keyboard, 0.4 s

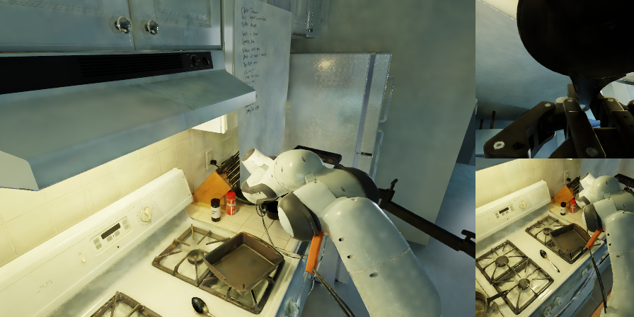R 252 640 984, 62 77 15, -20 -3 98, 19. Camera 763, 0 39 92, 100 0 0

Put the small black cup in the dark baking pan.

> x19
